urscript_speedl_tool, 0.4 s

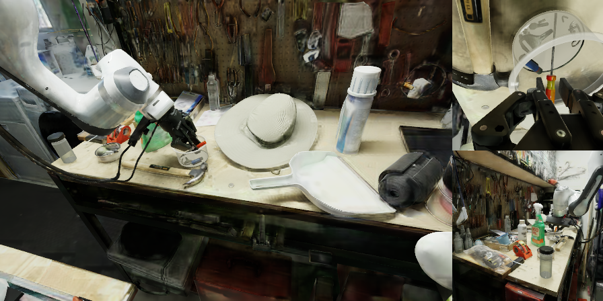R -126 396 594, 49 87 7, 16 -16 97, 27. Camera 450, -4 57 82, 100 8 0

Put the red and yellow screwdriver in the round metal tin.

speedl(in_tool([-0.001, 0.000, 0.001, 0.00, 0.00, 0.00]), a=5)
rq_move(175)
